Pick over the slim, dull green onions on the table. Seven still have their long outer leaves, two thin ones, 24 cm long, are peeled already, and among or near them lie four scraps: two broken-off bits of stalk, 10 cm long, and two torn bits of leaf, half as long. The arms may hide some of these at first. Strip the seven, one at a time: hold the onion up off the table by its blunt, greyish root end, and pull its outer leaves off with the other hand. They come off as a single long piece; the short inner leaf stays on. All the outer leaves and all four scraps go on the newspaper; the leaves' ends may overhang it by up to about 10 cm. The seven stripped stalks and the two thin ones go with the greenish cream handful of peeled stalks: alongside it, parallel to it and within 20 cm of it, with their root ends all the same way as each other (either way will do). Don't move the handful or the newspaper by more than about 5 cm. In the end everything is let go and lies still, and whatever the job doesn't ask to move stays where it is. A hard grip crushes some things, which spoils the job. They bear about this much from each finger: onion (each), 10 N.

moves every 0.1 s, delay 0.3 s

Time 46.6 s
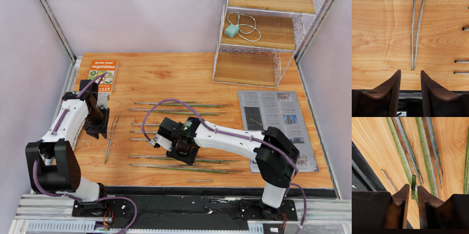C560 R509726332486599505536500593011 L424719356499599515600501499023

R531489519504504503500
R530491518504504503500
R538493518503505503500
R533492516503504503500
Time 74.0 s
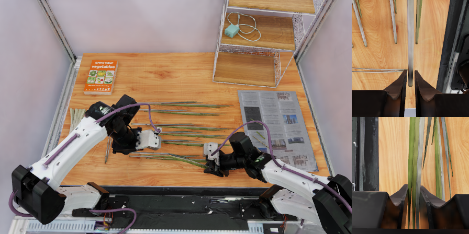C560 R523732326416555506509503600013 L454706333523597497495498400006

R498497501
R498497501
R498497501
R499497501
R499497501
R499497501
R499497501
R499498502
R499498502
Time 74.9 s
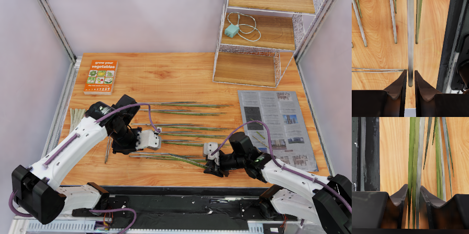C560 R523732325416554505509504600013 L454706333523597497495498400006

R499498502
R499498502
R499498502
R499498502
R500499501
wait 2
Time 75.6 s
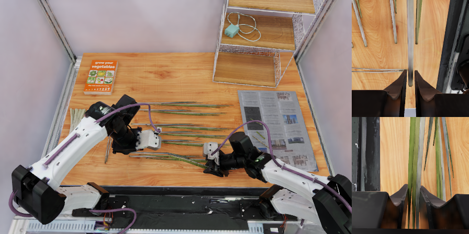C560 R523731325416554505509504600013 L454706333523597497495498400006

hold
R501496500501500497500
R502493500501500495500 L499500500
R504483500500501488500 L498500500
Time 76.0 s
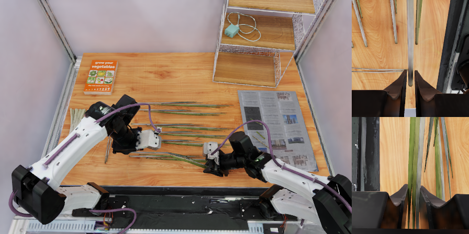C560 R522731326416554505509503600013 L454706333523597497495498400006

R508477499501501482500 L497500500
R513474497500501475500 L496500500
R521477495498502470500 L496500500
R531487491496503467500 L494500499
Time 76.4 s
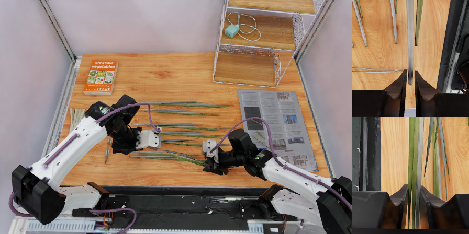C560 R521724327418557505508502600013 L454706333523597497496498400007

R539497489494504466500 L492500499
R547507487494504469500 L490500498
R551509487494503472500 L488500497
R551500488495502477500 L486499495
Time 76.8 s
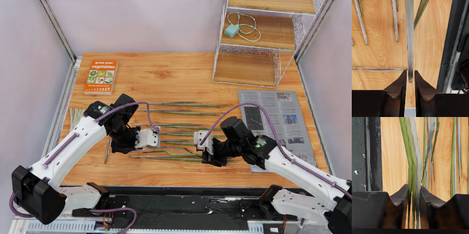C560 R520711328426567507508498600013 L453706334524597498497498400006

R549490490497502480500 L484498494499503500500
R542476493498501485500 L483496492498503500500
R535469492498500488500 L484495491497503500500
R531469491498500489500 L486494491497504500500
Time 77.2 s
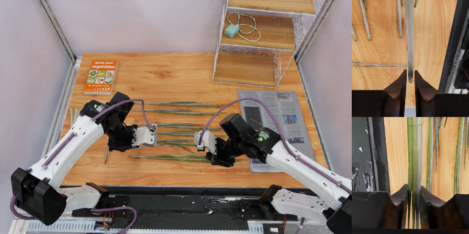C560 R529709326440580505509501600013 L450706336524597499498500400006

R526481489497500490500 L490494491498504500500
R524489488496500490500 L492494491498504500500
R522494489495500490500 L494495491498503500500
R520492492496500491500 L494495491498502500500
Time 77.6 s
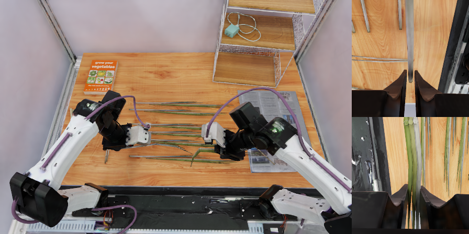C560 R534696327443582508510498599013 L446705336524597499498500400006

R517492494496500492500 L494495492
R516496494496500492500 L495496491498502500500
R516499494496500492500 L495496492498502500500
R514500494496500493500 L496497492498502500500
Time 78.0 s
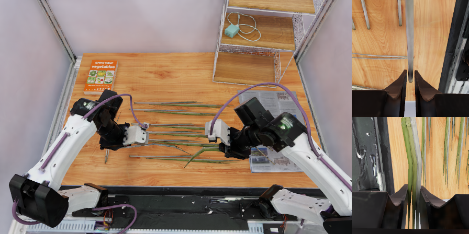C560 R537689326445583507510498599013 L444703336523597499497500400006

R514499494496500493500 L496497492
R513499494497500493500 L497497492
R512499495496500494500 L497497492
R512503495497500494500 L498497492
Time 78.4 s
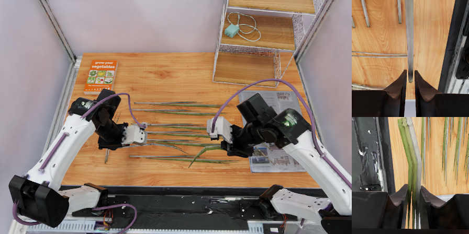C560 R538687325446584507510498599013 L443703336523597499496500400006

R511506495496500494500 L498498492
R510508494496500494500 L498498492
R510508495496500494500 L498499492
R509507495497500494500 L499499493
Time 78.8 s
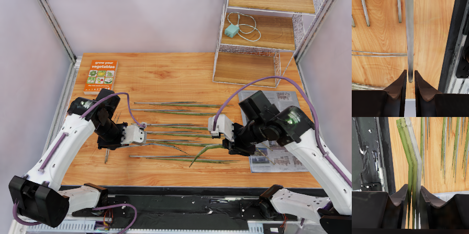C560 R539684325446584507510498599013 L443702336523597499496500400006

R509507495497500494500 L499499495
R508506496497500495500 L500500497
R507505498499501496500
R505504500500501497500
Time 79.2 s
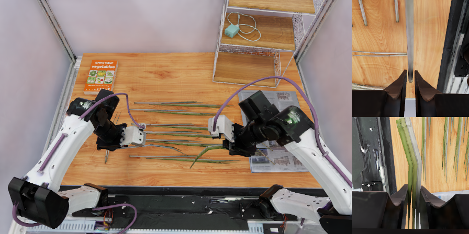C560 R540685324447585505510500600013 L443702334523597497495498400006

R504502501
R502502501
hold
hold
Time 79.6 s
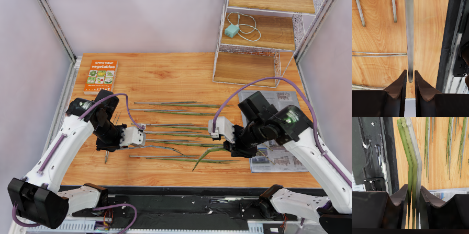C560 R541686324450587504510501600013 L443702334523597497495498400006

hold
hold
hold
hold
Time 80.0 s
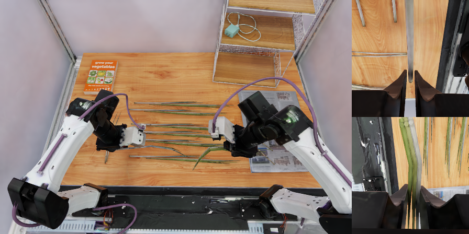C560 R541686324451587505510500599013 L443702334523597497495498400006

hold
hold
hold
hold
hold
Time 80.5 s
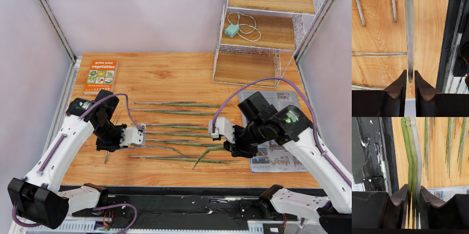C560 R542686324451587504510501599013 L443702334523597497495498400006

R504499506500502501500 L499500501500498500500
R509499511500504501500 L498501502500495500500
R520500520500509500500 L495501504500490500500
R525500526499510501500 L493501506500486500500
R526500525499509501500 L493501506500484500500
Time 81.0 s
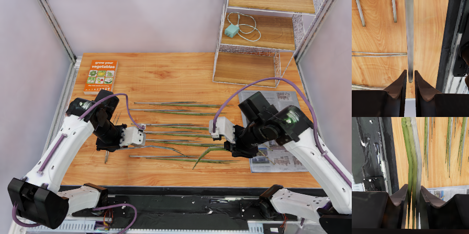C560 R543686325451587506514500599013 L442702334523597497495498400006

R526500526498509501500 L493502506500483500500
R525498526499508502500 L493502506500482501500
R526496528499509503500 L491502507500481501500
R519494522500506503500 L492502505500484501500
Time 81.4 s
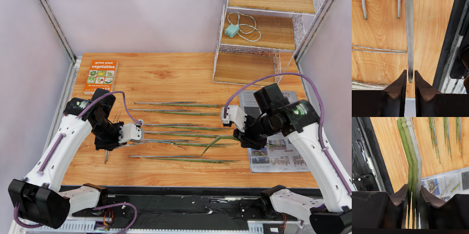C560 R553688335454588515530499595013 L441702336524597500508498400006

R518494523500506503500 L491503506500484502500
R519495524500506503500 L491503506500484502500
R524495530500509503500 L490503507500482502500
R520495526500508503500 L490503506500484503500
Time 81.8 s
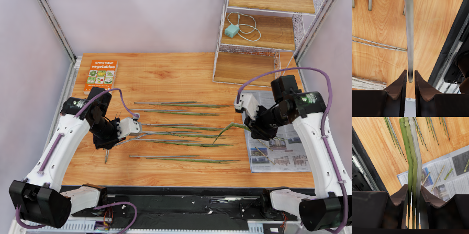C560 R562689343457588520542500591013 L439702337525597504522498403006

R519495527501508503500 L490504506500484503500
R520494530503508503500 L489504507499483503500
R525494536503511503500 L488504507499481503500
R521495532503509502500 L489505506499484503500
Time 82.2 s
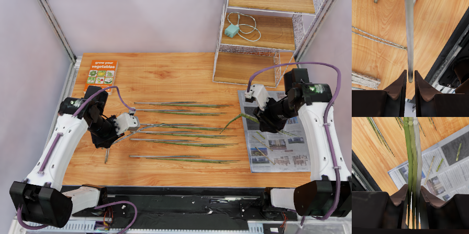C560 R570689349459588523553502585013 L438702338524597507534499406006

R521495533503509502500 L490504507500484503500
R522494533503510502500 L489504507500483503500
R529494538503513502500 L488504508500481503500
R525495533503512502500 L489504507500484503500
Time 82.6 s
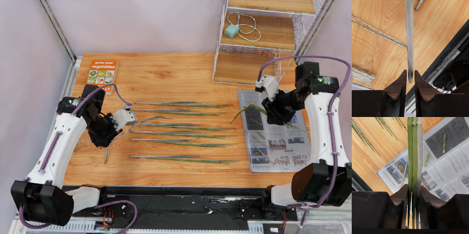C560 R579690357462588528562502578013 L436702340522597510547498412006

R524497532502513502500 L489504507500483503500
R524496533502513502500 L489504508500483503500
R530495537502515502500 L488504508500481503500
R527496533502513501500 L489504508500484503500
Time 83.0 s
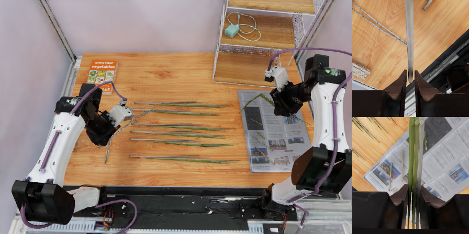C560 R588690366466588533571501570013 L434702342520597514560499420006

R528499531501514501500 L489503508500482503500
R529500531501515500500 L488503509500481503500
R532500533501517500500 L487503510501480503500
R534511526501518499500 L485502512501476503500
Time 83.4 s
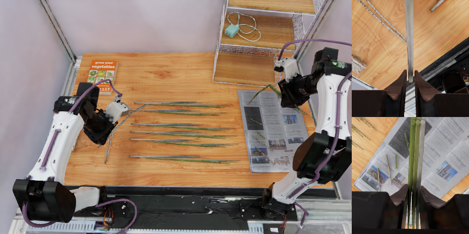C560 R596691375469587538580502561013 L432703343517597516571499430006

R531522516501518499500 L483502513502473504500
R525529499502514498500 L483502513501472504500
R520535487502511498500 L484501514502473504500
R517528481504507496500 L486500514502476504500
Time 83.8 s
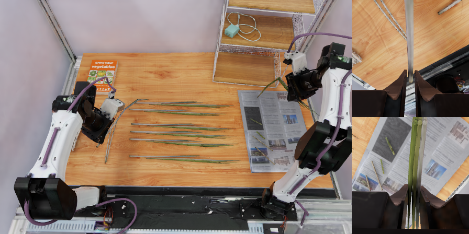C560 R604693382474587542587502550013 L429703344514597517582498442006

R518517481507505494500 L486499514503478503500
R519512482509502492500 L486498514503478504500
R521516479508501492500 L485498514503478504500
R517513485507499492500 L488497513503483504500
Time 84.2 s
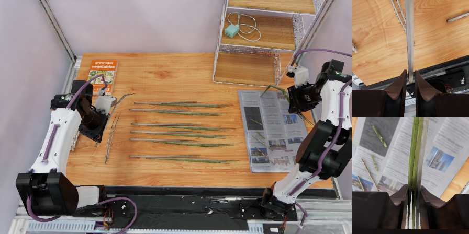C560 R609707375478589540592504540013 L426705346509598519593498462006

R518514485506498492500 L488503510503485504500
R519515485507497492500 L488509508503486504500
R521520479506497491500 L488514506503486504500
R518515483506498493500 L489515504502488504500
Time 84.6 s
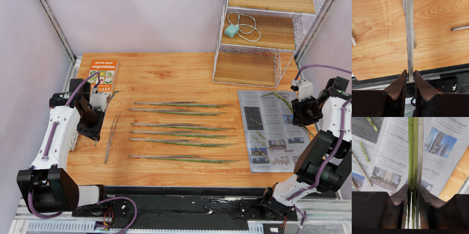C560 R613714367483588544593500536013 L424705348505598519598499478006

R515515488505497494500 L490525499501491503500
R513516492504496496500 L490534497502493503500
R512521490502496497500 L490543493502494504500
R508522491500496500500 L491544492502496504500
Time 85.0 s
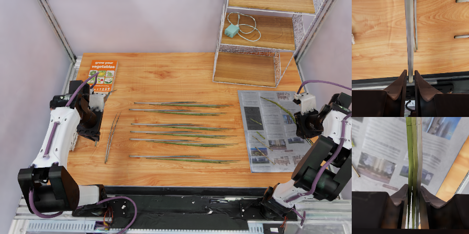C560 R618721359488588546594495535013 L423708349503598520599500487006

R503521496499496502500 L492538497502497504500
R499520501498496504500 L492533500502497503500
R497519501498497505500 L492526502502497503500
R496516501498497505500 L492524501499498503500
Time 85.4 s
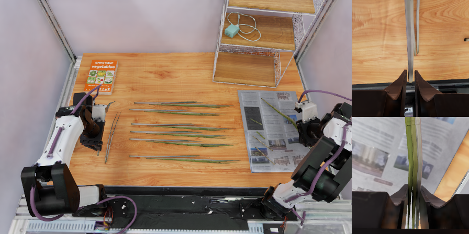C560 R622728354490589545593493536013 L422723343503599516600499491006

R495512501498498505500 L494522499496499503500
R495510501499498504500 L495520498495499503500
R495509502499498504500 L495517496495499503500
R495507502499498504500 L495515496496499503500
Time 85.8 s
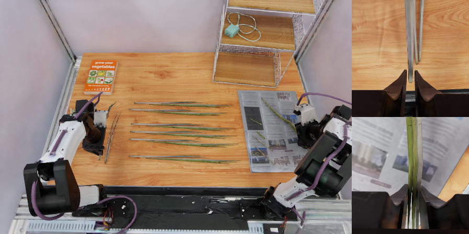C560 R622732353487590542593496537013 L422729342502599516600499492006

R495507501499498504500 L495513496496499503500
R495507502499498504500 L495513495495499503500
R495505502500498504500 L495513493494499503500
R495505502500498504500 L495512493495499502500
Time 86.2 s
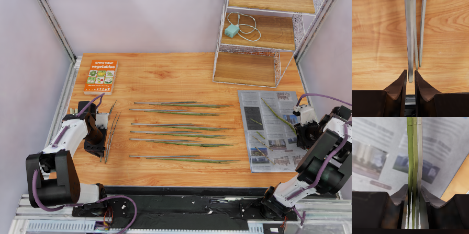C560 R622734353486590540593498537013 L422733342503599511600498492006

R496504502500498503500 L495510494496499503500
R495503502500498503500 L495507495497499503500
R496503502501498503500 L495506495498499503500
R496503502501498503500 L495505495498499503500
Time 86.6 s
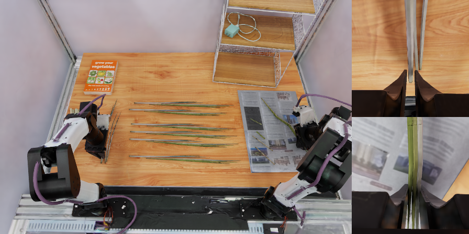C560 R621735353485591540593499537013 L422735341503600507600497493006

R496503502501498503500 L495505496498500503500
R497502502 L495505495498499503500
R498500501 L495504496498500503500
L496503497
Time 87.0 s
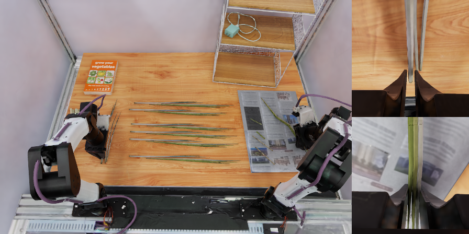C560 R621735353484590540593500538013 L422736341503600506600497493006

L497501499
hold
hold
hold
